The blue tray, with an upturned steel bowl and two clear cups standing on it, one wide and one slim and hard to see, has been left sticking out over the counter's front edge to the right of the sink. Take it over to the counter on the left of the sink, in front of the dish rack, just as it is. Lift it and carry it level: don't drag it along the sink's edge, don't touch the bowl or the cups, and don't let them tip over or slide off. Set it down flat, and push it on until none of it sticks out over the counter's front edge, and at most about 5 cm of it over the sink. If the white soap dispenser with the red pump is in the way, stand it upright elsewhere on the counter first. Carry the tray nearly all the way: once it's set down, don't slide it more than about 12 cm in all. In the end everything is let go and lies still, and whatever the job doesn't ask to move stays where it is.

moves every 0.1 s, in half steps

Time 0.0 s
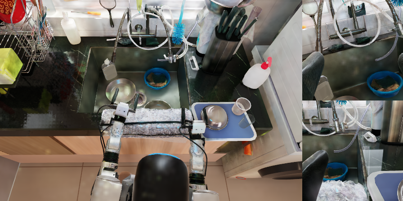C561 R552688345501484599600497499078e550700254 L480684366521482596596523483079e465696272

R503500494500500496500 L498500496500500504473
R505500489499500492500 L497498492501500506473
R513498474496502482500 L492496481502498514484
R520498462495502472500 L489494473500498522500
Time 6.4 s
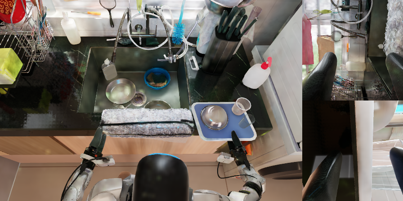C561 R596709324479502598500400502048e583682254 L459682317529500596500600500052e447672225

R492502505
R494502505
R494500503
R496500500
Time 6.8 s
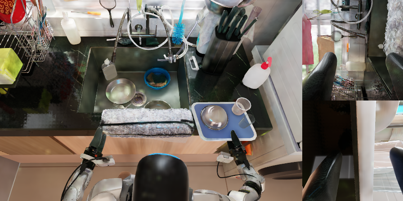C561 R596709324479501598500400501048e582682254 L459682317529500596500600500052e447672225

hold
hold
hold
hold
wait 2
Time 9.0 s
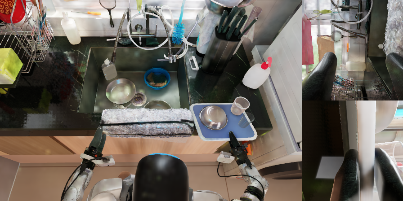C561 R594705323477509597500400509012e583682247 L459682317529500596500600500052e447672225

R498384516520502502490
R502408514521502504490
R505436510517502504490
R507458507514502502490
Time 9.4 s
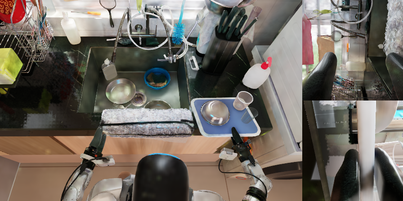C561 R593696324477507597500400507012e583681244 L459682317529500596500600500052e447672225

R507462505514502502490
R507462505516502502490
R505462506516502502490
R505468506514502500490
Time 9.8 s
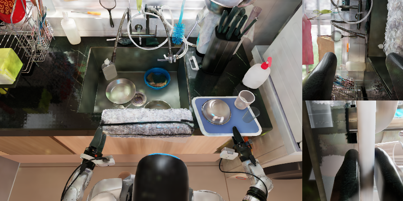C561 R593693324477503597501400504012e583680244 L459682317529500596500600500052e447672225

R502476504510502501490
R502488502
R500496502
hold
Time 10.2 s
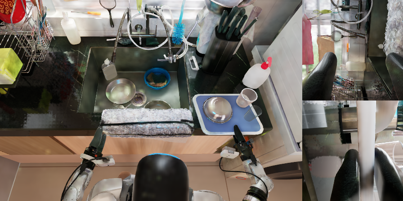C561 R594691325478500598501400500012e583680244 L459682317529500596500600500052e447672225

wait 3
R490500501
R482498502498498500490
R458492505498494500490
R441484508498492500490
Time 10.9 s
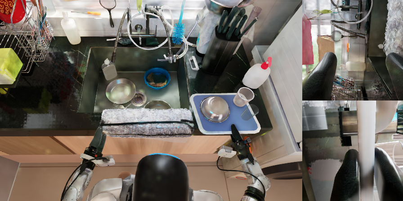C561 R589690326476501597501400501012e582682243 L459682317529500596500600500052e447672225

R425478510500492500490
R419478511500490500490
R433482509500492500490
R431488510498492500490
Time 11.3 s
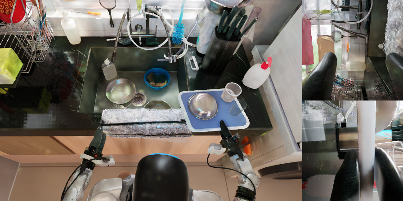C561 R578686328472499596501400500012e579685242 L459682317529500596500600500052e447672225

R425494510498492500490
R427494510498490500490
R423496512498488498490
R419500515498488498490
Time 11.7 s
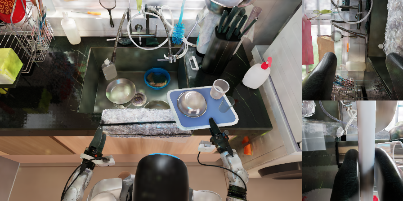C561 R567685330467499594501400500012e576688243 L459682317529500596500600500052e447672225

R421502513498490498490
R417504511498488498490
R415504513498486498490
R415504513498486498490
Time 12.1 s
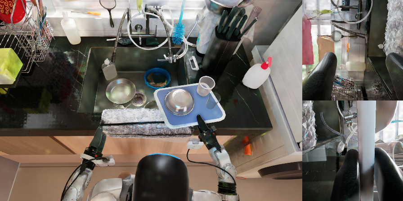C561 R552684333461499592502400500012e572692247 L459682317529500596500600500052e447672225

R411506512498486496490
R409508512498486496490
R415506511498486498490
R411504512500484498490
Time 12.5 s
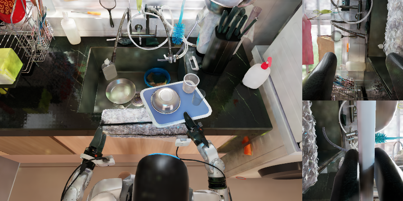C561 R541684336455500590502400501012e568695251 L459682317529500596500600500052e447672225

R409504512500486498490
R411504512500486498490
R409508510498486496490
R407506510498484496490
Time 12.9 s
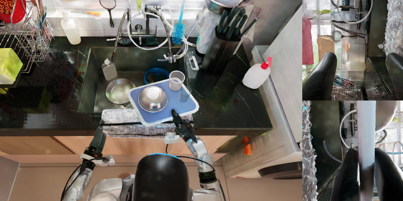C561 R526685339449501586501400501012e562697258 L459682317529500596500600500052e447672225

R409504510500484496490
R406502508500484498490
R404504508500484498490
R408504508500486498490
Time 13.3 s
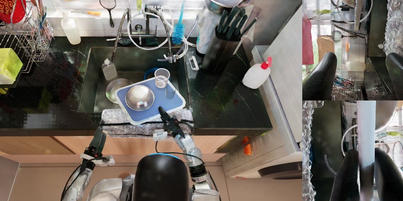C561 R513685342443501582501400502012e556697264 L459682317529500596500600500052e447672225

R406502504502484498490 L506500501500502500500
R406498504502484498490 L512500503500504500500
R408494502502484498490 L527500507500510500500
R413494499504484498490 L540500512500516500500
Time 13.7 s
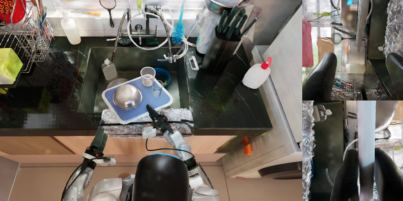C561 R502686344438503579500400503012e551697269 L461682318531500595501600500052e446672226

R441494496504488498490 L545500521500516502500
R463492492504492500490 L547502527500514502500
R475490489504494500490 L538502534500508500500
R475486489506494501490 L528504535
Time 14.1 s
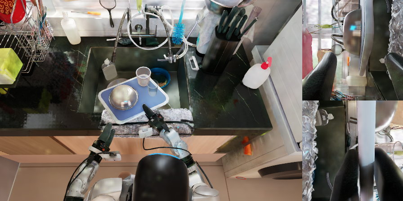C561 R498687345437504577499400504012e549696271 L469682323539499592501600500052e444677232

R474486487506494501490 L520504532
R474486487504494500490 L512506519
R479488488504494500490 L510506515
R487492493 L510504515
